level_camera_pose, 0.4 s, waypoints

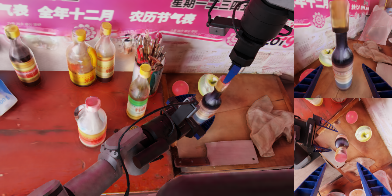R 324 550 464, 1 100 0, 52 -1 85, 69. L 286 709 438, 79 12 60, 61 0 -80, 88. Camera 825, 13 83 54, 99 -16 0
R581637366501600500552499585069 L572677360579512560561500420088

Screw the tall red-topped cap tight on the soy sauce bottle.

done
